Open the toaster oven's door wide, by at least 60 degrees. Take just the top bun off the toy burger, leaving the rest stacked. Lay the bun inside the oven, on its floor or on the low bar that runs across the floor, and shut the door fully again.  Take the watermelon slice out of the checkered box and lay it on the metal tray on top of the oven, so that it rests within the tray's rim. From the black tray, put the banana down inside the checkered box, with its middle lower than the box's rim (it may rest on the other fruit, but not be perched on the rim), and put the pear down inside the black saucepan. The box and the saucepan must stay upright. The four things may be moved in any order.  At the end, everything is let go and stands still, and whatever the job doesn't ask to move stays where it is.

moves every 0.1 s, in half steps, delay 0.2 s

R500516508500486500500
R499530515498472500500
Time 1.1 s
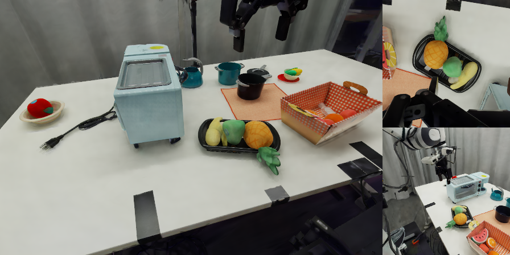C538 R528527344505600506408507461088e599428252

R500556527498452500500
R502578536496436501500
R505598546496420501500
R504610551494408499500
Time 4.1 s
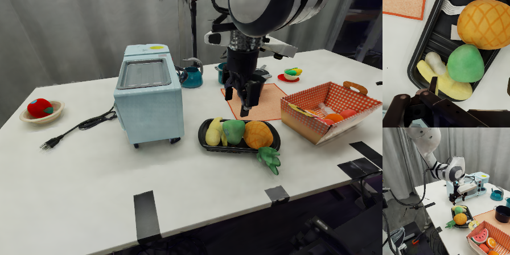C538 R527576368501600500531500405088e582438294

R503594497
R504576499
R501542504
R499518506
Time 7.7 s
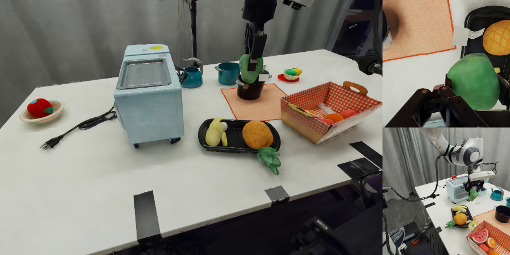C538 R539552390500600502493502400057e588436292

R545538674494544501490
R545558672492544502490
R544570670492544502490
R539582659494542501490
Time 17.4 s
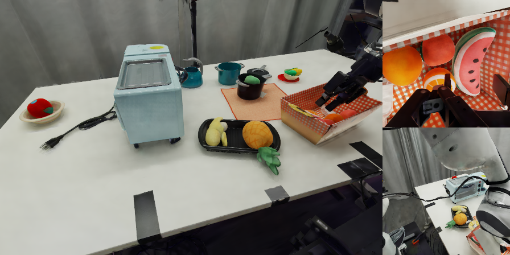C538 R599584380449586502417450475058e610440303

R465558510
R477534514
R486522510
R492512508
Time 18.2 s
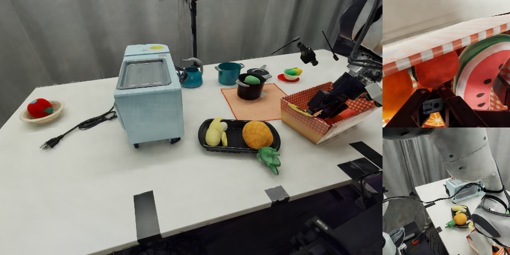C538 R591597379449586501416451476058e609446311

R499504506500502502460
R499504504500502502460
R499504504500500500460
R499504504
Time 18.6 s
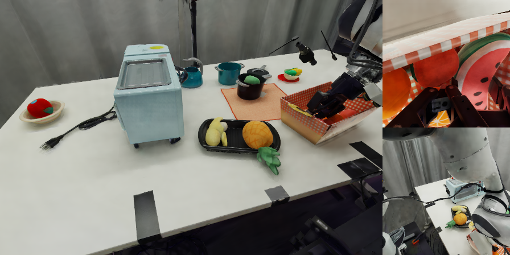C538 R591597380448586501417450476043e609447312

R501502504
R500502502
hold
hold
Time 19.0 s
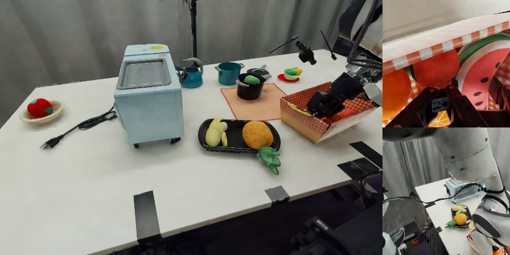C538 R591597380448585502417450476043e610447312

hold
R502480500
R502458500
R501436498
R501414494
R495378489
R492350483
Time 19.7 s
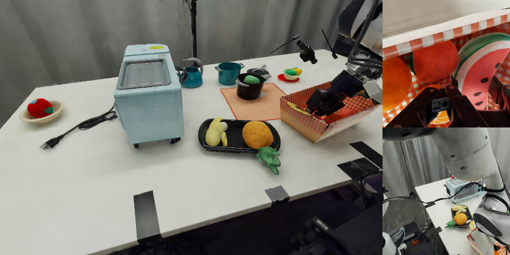C538 R591596382449586502417451475043e610447311

R476326485497504497490
R462314486498504492490
R427328495503506485490
R400348501506506480490
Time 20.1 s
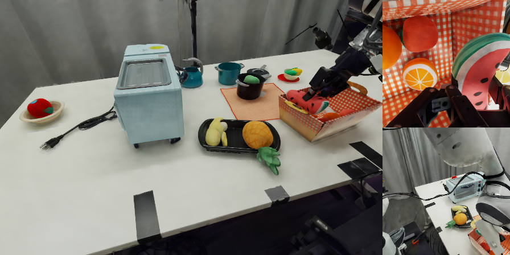C538 R590581386449586503417451474043e608441303

R376378506507508476490
R370400514508508473490
R369416520510510471490
R370422531510512471490
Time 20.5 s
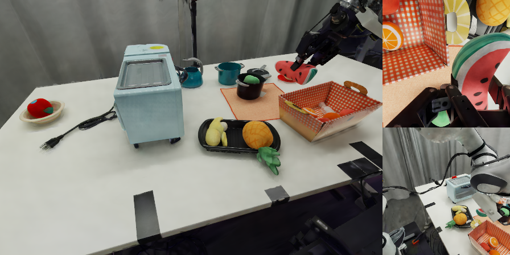C538 R574557393458590509412461473043e601433289

R369428535512512471490
R367434537512512471490
R360450535512514473490
R356464536512514473490
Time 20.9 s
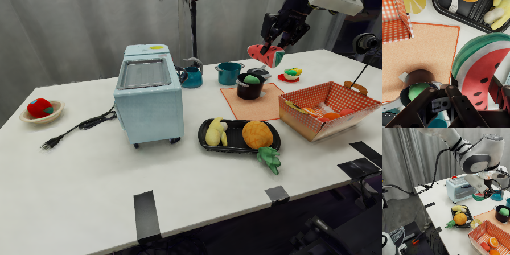C538 R552545399472595516406477474043e596432286

R351482531512516473490
R350494525510516473490
R349500513510516471490
R352500508509518469490
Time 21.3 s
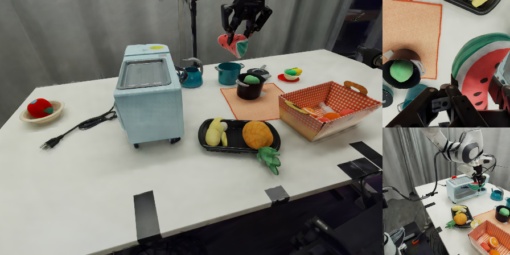C538 R527540403486596526403492476043e589435290

R355498503511518469490
R357494503513520468490
R358492500515520468490
R356492501515520468490
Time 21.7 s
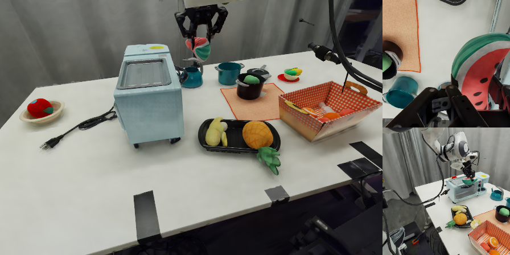C538 R500541402499595531402506480043e578442299

R365492501515520468490
R373490501515520470490
R395490506516518474490
R412488508515516478490
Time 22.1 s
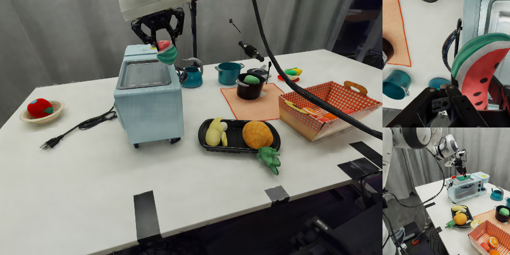C538 R479541398512593535403518486043e564452303

R450486514512514483490
R479482517509512488490
R503478520508510492490
R514474517506508492490
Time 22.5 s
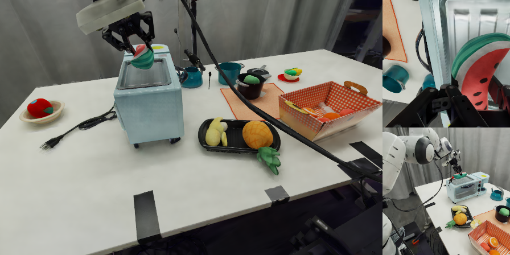C538 R462543396523590538404528491043e547470305

R519472512506506492490
R519472504506506492490
R516478498504504493490
R511488495503502495490
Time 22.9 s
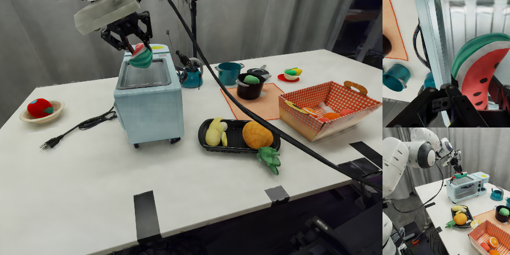C538 R461542398524589539404529494043e544475305

R507494496
R506498499
R506498499
R506500499
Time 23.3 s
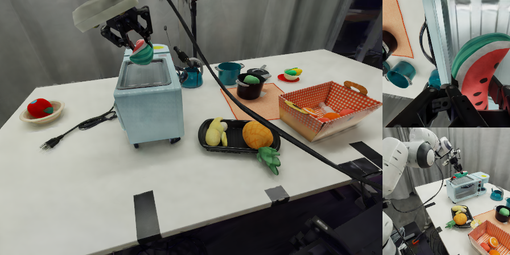C538 R462540398527587540405531495043e544475305

R503500497
R503500497
R503500497
R503500497
R503500497
hold
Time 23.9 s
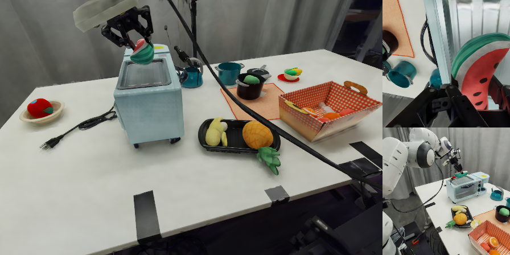C538 R462540398527587541405531496043e544475305

hold
hold
hold
hold
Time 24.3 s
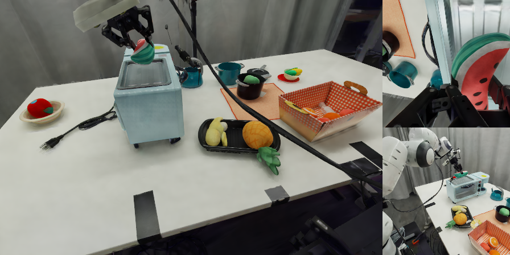C538 R463540398528587540405532496043e544474304

R496502501
R494502501
R494518501
R493536504
R495550503
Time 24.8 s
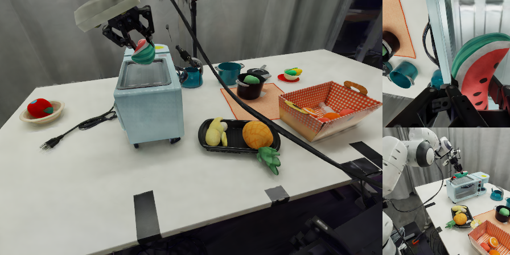C538 R463540398528587540405532496043e544474304

R495556505
R495552505
R496546507
R494530508
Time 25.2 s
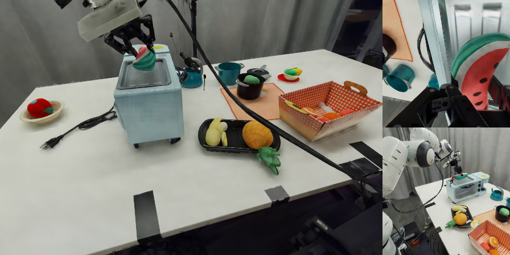C538 R463545398527588540405531495043e544474305

R494516508
R494508508
R494506510
R494506510502500500529
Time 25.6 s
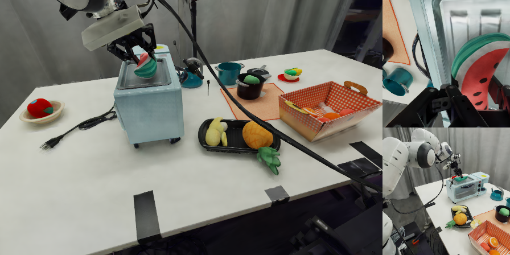C538 R463549397527588539405531495043e544475305

R494504508502500500529
R494504508502500500529
R494504508502500500520
R494502508502500500511
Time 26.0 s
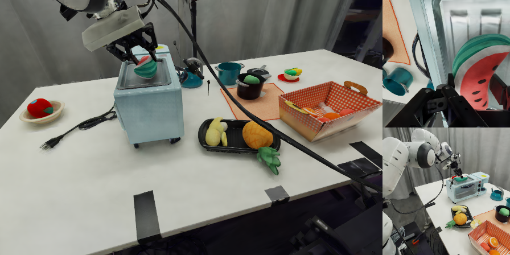C538 R463550398527588540405532495056e544475305

R493502506
R495500503
hold
hold
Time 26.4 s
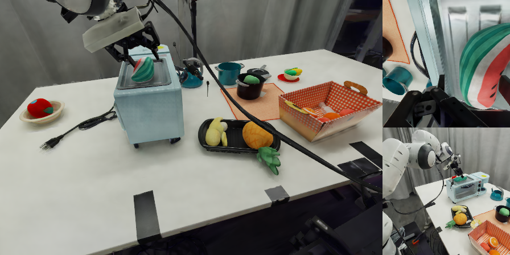C538 R463550399527587540405531496072e544477306

R503498497
R505498497
R505498497
R505498497
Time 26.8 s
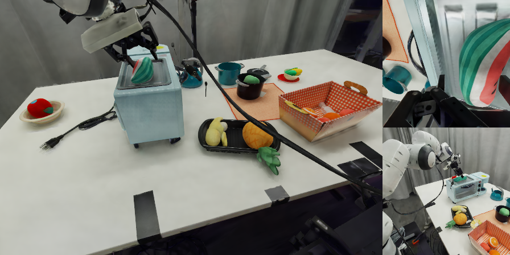C538 R462550399527587541405531496072e543478306

R505498497
R503498497
R503498497
R501498498
hold
R505464497
R509432494499500502500
R537394475492504508500
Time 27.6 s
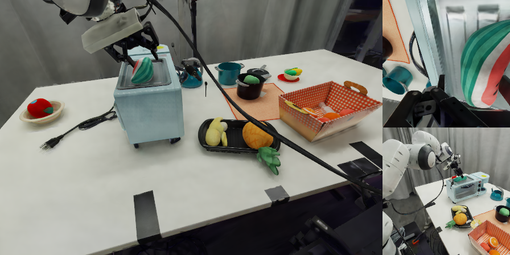C538 R462550399528587541405532496072e543477305

R564372456485508516500
R596368434478512522500
R618374417475512524500
R641398399475512524500
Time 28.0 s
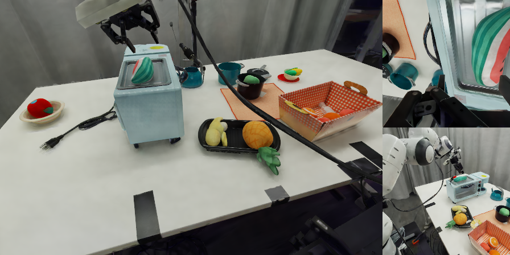C538 R464538398526588540404529498072e546472304

R650422387477512526500
R646498386480514529495
R642570387481518531495
R629642394483518531500
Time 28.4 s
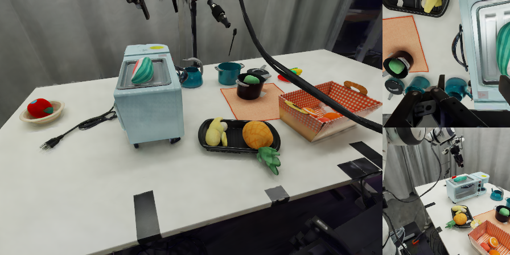C538 R480518391517594528402517503072e563450299

R620690398482520529500
R606706407485522530500
R588688422487524532500
R576666437489524533500
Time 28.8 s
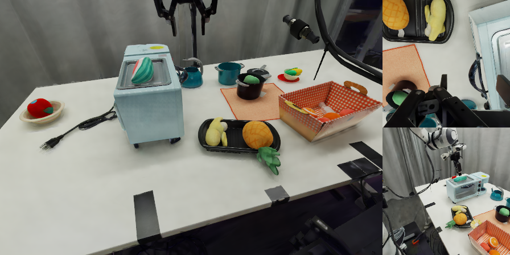C538 R498532379503599517401501511066e579436288

R567652445492524535500
R559638455493522532500
R553630463495520530500
R541614474498518525500
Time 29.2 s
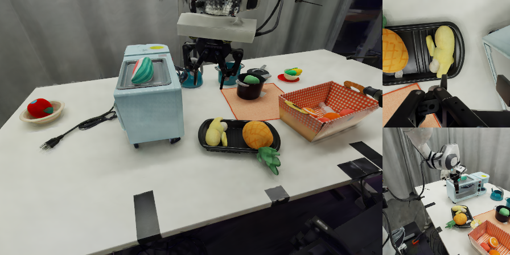C538 R508560370489599510404487523066e582436288

R530598481497516523500
R516560488500510516500
R505528497502506510500
R497504503503504505500
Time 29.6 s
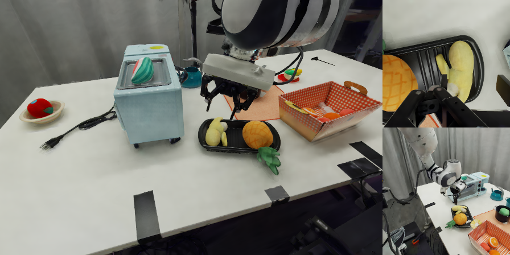C538 R516579365479597507408478531066e582438293

R493492504503504505500
R494490501503504505500
R495490503503504505500
R499492502
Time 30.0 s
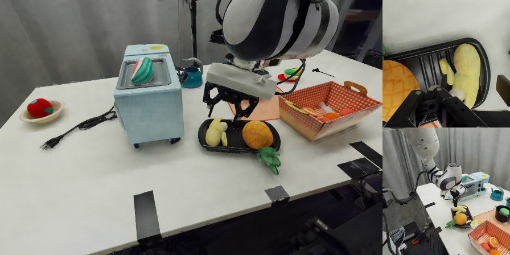C538 R516582364477597507408476532066e581439296

R502494500
R506496499
R505498497
R503496497
